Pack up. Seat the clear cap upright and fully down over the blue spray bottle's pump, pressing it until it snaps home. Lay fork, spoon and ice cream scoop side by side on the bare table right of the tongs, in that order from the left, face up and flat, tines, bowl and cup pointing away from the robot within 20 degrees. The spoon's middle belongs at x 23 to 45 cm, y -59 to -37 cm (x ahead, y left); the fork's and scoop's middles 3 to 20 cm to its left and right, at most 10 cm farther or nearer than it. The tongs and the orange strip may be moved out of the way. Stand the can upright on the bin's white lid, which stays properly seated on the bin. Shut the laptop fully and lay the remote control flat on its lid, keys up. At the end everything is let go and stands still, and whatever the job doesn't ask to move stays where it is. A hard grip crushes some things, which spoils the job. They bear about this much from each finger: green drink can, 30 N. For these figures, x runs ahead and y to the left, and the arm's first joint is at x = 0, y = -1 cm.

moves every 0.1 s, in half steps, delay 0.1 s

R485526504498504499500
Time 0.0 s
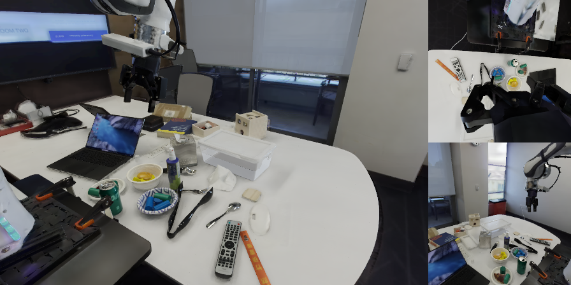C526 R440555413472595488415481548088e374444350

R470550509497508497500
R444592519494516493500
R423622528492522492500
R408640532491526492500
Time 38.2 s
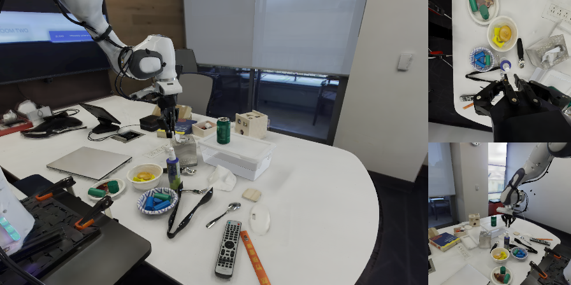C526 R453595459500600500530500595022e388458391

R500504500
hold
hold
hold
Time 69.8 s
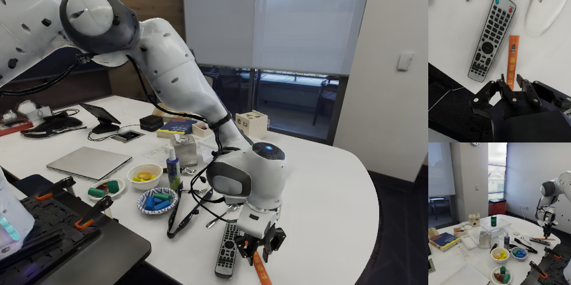C526 R524650363499600501597501522039e441504379

R510524491
R510522491
R510522491
R508524491
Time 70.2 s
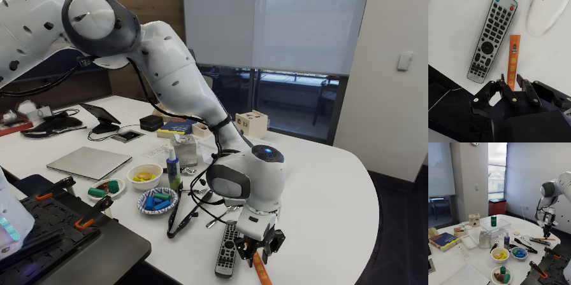C526 R524651363499600501597501522039e442505379

R508524491
R508526491
R508526491
R508524491
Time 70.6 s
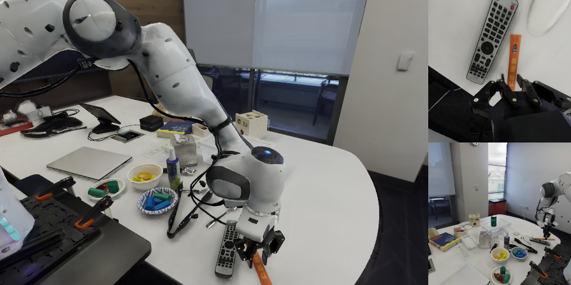C526 R524652363499600501597501522039e442506379

R508520491
R508518491
R510516491
R508514491
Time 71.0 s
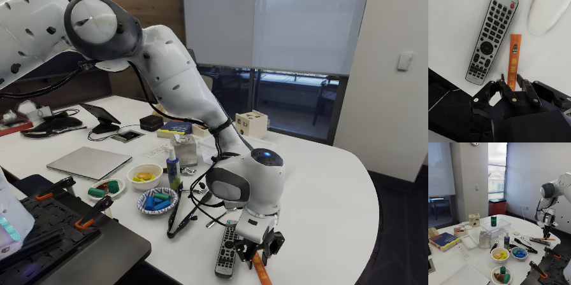C526 R524653363500600502598500522039e442507379

R507510490
R503506493
R502500494
hold
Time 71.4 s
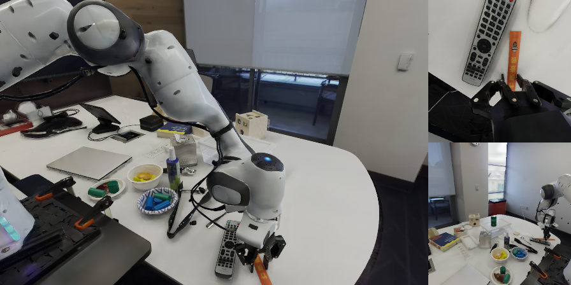C526 R525655362500600502598499521039e443509378

R500496500
R497496501
R495498502
R495498502
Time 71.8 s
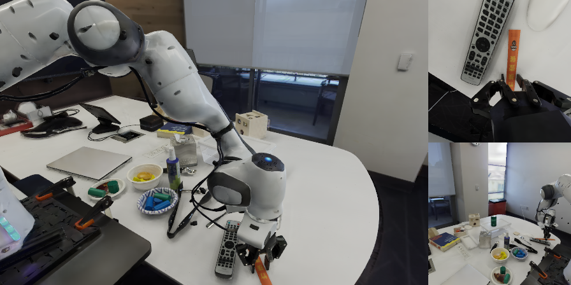C526 R525655361501600501598499521039e443509379

R495498502
R495498502
R496498500
R496498500
R494500498
R494500499
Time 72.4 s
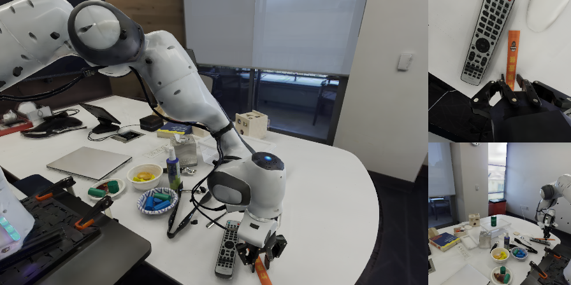C526 R525655362501600501598499521039e443509379

R494500499
hold
hold
hold
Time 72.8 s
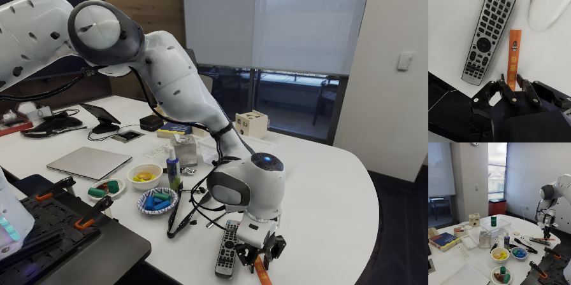C526 R525655361501600501598499521039e443509379

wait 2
R502498501
R504500502
R507502503499502502500
R509504504
R514506504
R515508504
R514510502
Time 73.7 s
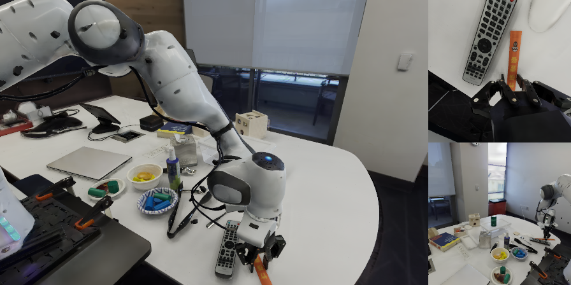C526 R525655362500600501598500522039e443509379

R513510501
R513510499
R512510498
R512510498
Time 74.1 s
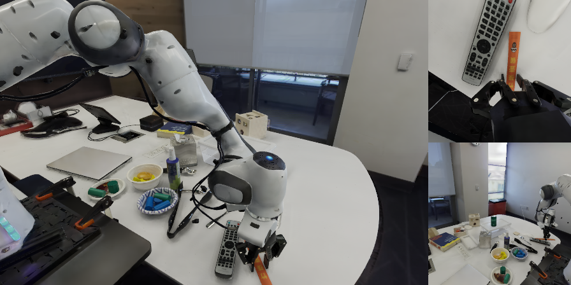C526 R525655362500600501598500521039e443510379

R507510499
R505506498
R503502497
R499502497
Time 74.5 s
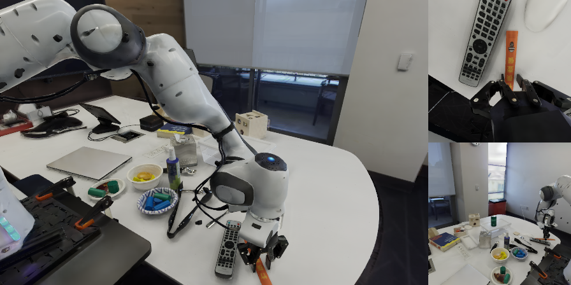C526 R527656362500600501598500520039e443511379

R499502497
R497502497
R497502497
R496498498499500502461
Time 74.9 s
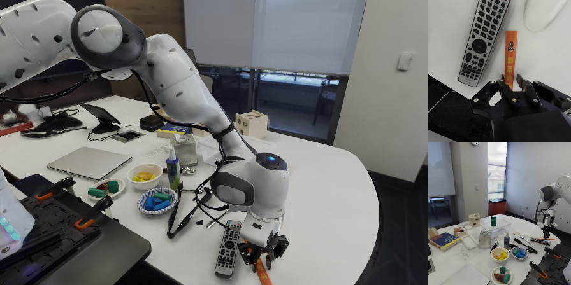C526 R527656362500600501598500520039e443511379

R497496501499500502461
R500500500
R500500500500500500510
R500500500500500500512
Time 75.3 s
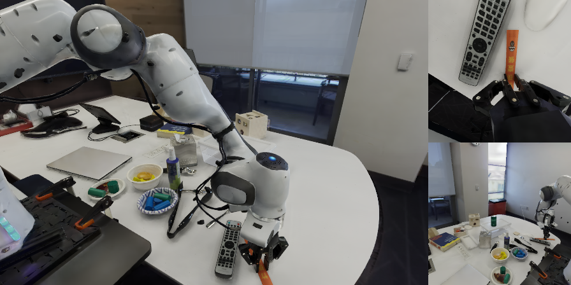C526 R527656362499600500598500520025e443511379

R500500500500500500512
R500500500500500500505
hold
hold
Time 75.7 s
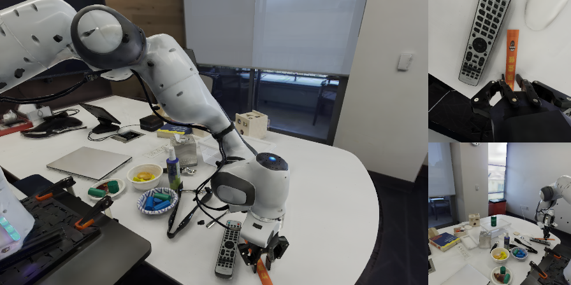C526 R526656362499600500598501520037e443511379

hold
hold
R499498502500500500464
R499498502500500500464
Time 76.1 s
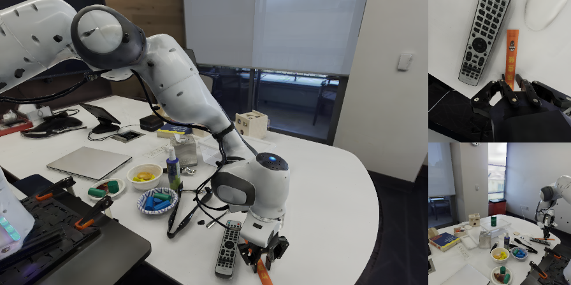C526 R527656362499600500598501521035e443511379

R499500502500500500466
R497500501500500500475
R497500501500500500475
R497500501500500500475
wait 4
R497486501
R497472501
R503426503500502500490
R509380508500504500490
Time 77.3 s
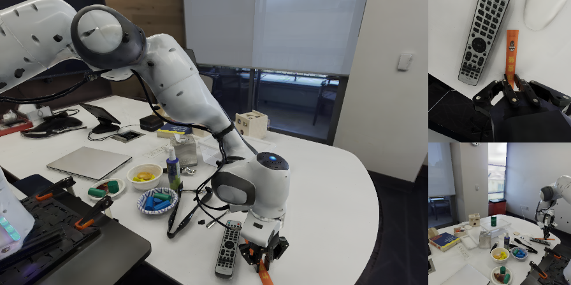C526 R527655362500600500598500520025e443510380

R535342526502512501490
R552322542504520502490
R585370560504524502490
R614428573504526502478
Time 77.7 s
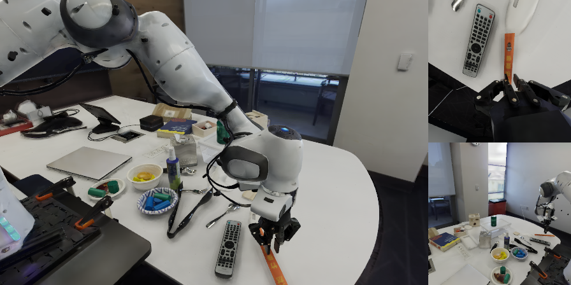C526 R536634366500600500599500513013e441505381

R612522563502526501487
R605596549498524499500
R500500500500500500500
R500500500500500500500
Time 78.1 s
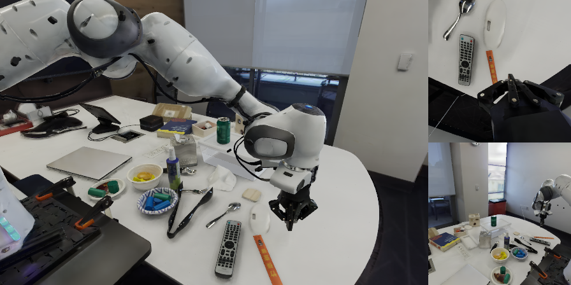C526 R548636375500600500600500501000e442510381

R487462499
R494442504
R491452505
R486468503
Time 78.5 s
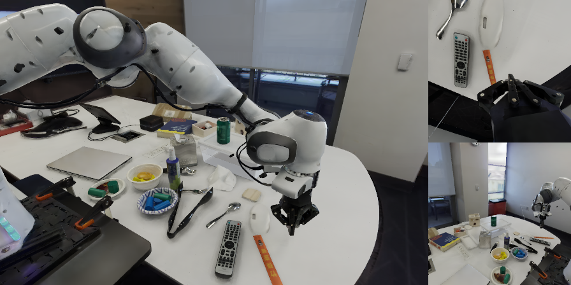C526 R549634374500600499600500500000e443513381

R484480502
R484484502
R488484503
R492486503
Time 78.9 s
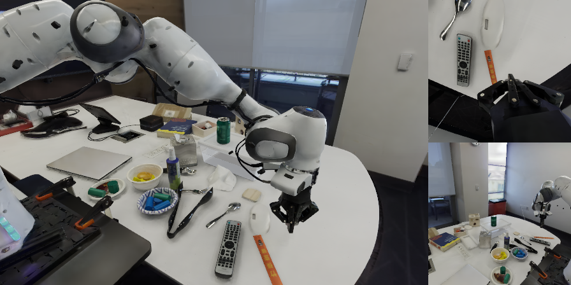C526 R547632374500600500600500501000e442511381

R497490501
hold
hold
R504506502
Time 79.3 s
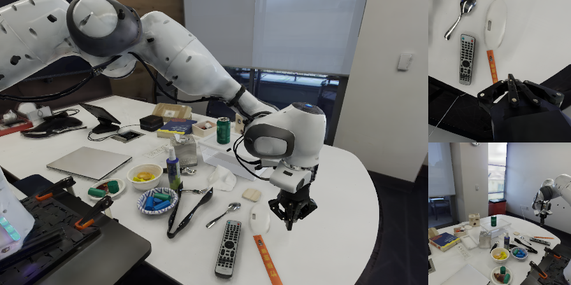C526 R546630374499600501600501502000e442508381

R504506502
R506506502
R506504502
R479506504501504498540
R455508504501510498540
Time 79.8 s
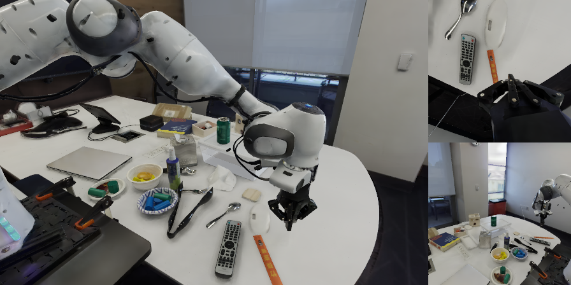C526 R546630374499600500600501502003e441507382

R408510506501516498540
R372506510501524498540
R343498511500528500540
R328492511502530501540
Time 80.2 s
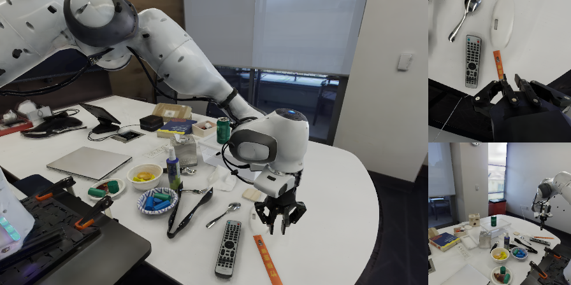C526 R533635375500600500600500495038e437501386

R336486508502530501540
R348484504503530499534
R384482502503526499525
R414482502501522498516
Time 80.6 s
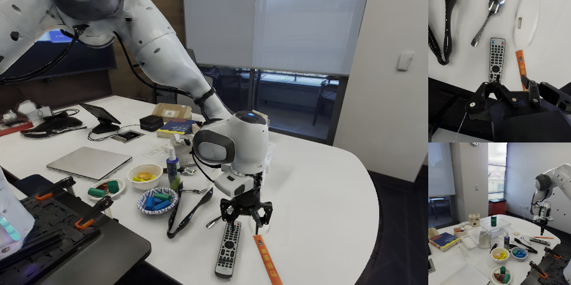C526 R513636376499600499599501486068e430491391

R452480501502516496508
R480482500502514496500
R497484501503512497500
R506486501503510497500
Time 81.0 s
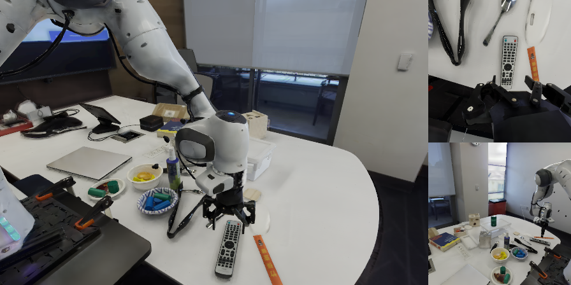C526 R504635376499600499598501482080e426486392

R510488502502510496500
R510490502502510496500
R510490502502508496500
R506494501
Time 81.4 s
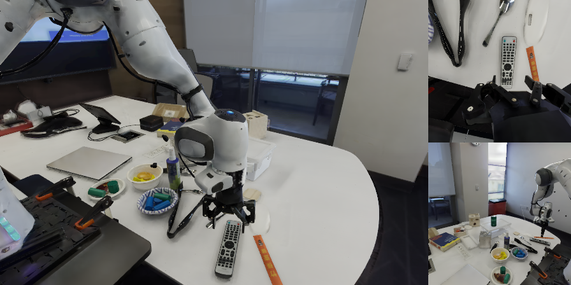C526 R505634376500600500598500479080e426485392

R504496500
hold
hold
hold
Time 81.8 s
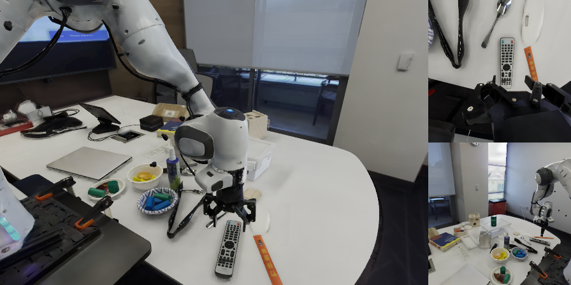C526 R505633376501600500597499477080e426485392

hold
R505528504
R506554511
R511578516499498502500
R516594513
R520596509
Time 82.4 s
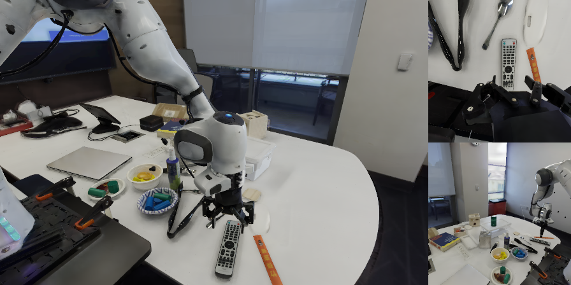C526 R504637378500600501597500476080e427487392

R522590505
R519582502
R518574499
R515562500
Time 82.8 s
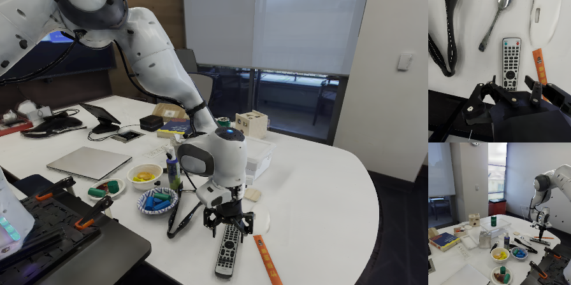C526 R504648379499600500597501476080e431495393

R515552500501494498500
R513542499501494498500
R511538500501492498500
R509530499500492500500
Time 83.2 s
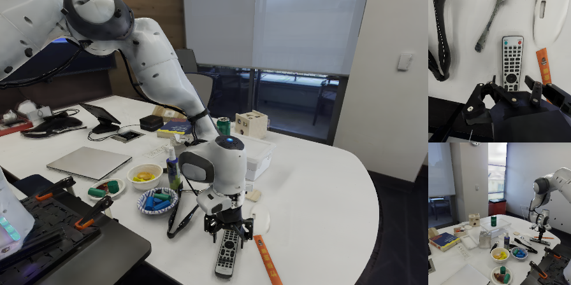C526 R505652379500600500597500475080e433499393

R509526499500492500500
R509522499500492500500
R509522499500492500500
R509522499500492500500
R509522499500494500500
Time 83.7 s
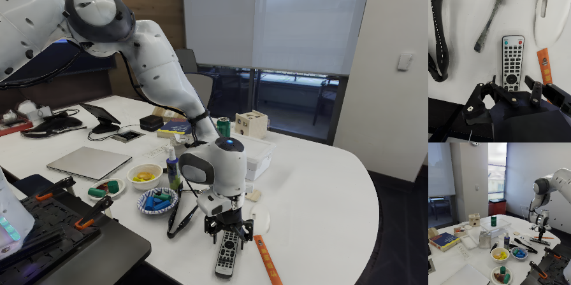C526 R505654379500600500597500476080e433500393

R507520499
R505516498
R504508500
hold
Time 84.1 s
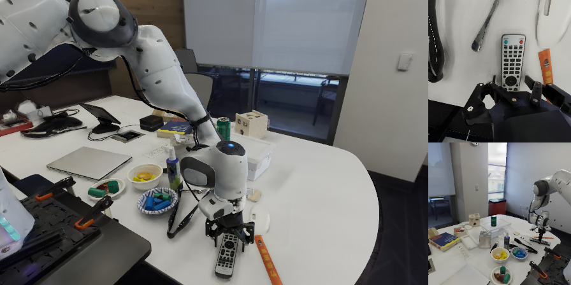C526 R506656378500600500598500478080e434502393

R501496503
R499494502
R496494500
R496496500
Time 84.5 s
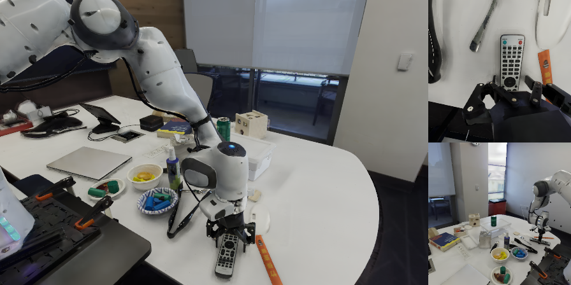C526 R506657379500600500598500478080e434503393

R496496500
R496496500
R496496500
R496496500
R496496500
R496496500
R496494500
R496494498
R496494498
R496496498
R498496499
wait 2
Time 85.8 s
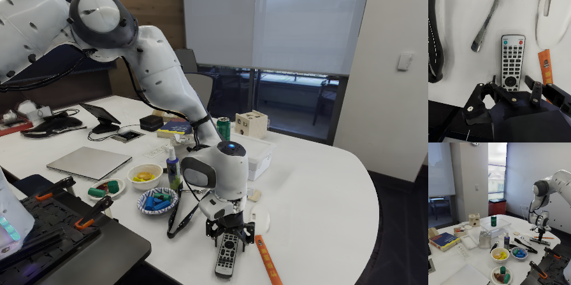C526 R506656379500600501597500478080e434502393

hold
hold
hold
R500502500498498499460
R500502500498498499460
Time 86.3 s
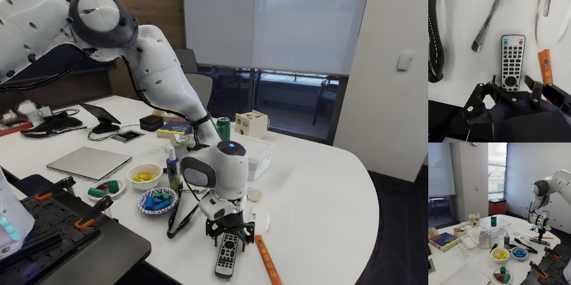C526 R506656379500600501597500478077e434502393

R500502500498498499460
R500502500498498499460
R500502500498498499460
R500502500498498499460
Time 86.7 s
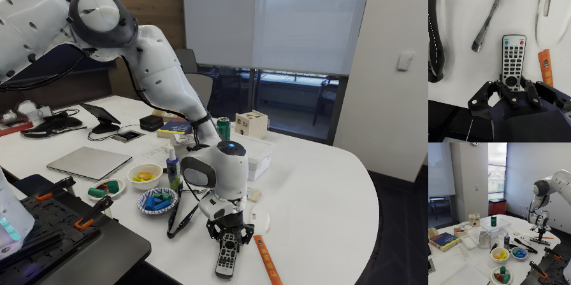C526 R506656379500600501598500478049e434502393

R500502500498500499460
R500502500498500499460
hold
hold
hold
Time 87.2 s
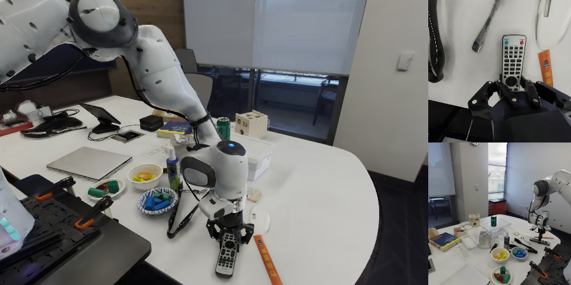C526 R506656379500600501598500478049e434502393

R502502496
R502466496
R499432497500500500490
R467396525500492500490
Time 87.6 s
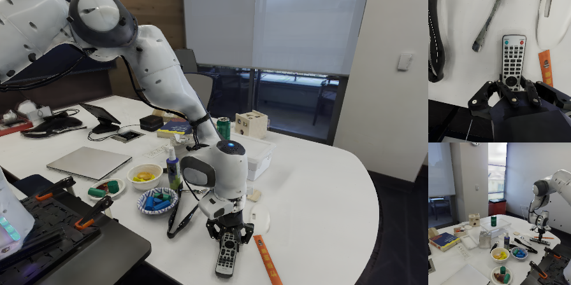C526 R506655378500600500598500479049e433501394

R431368555502484501490
R389364587503476503490
R360368603505470504490
R346380606503466503490
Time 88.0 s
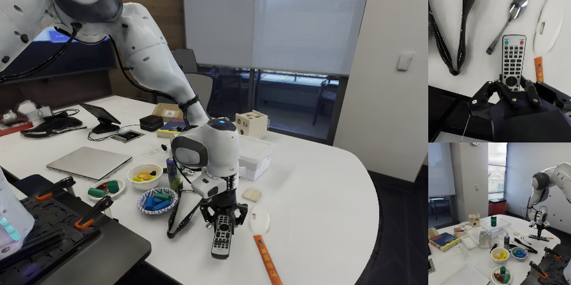C526 R497639388501600499599499489049e422487397

R344388600504466502490
R345400597502466501490
R348408596502466501490
R349422598503468499490
